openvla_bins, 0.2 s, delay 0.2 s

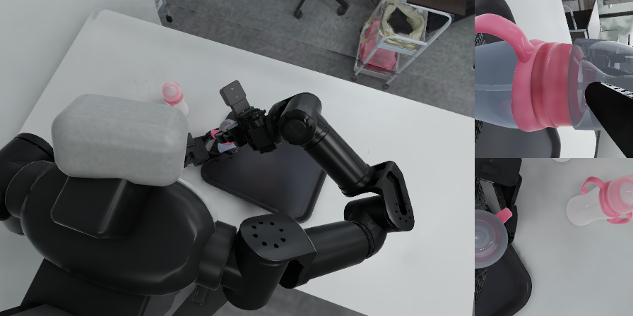R -28 -92 873, -34 -14 93, 81 -54 21, 59. L -13 -62 994, 87 -31 39, 42 87 -25, 56. Camera 986, 0 -28 -96

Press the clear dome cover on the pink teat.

128 130 132 128 128 128 48 128 128 129 128 128 128 50
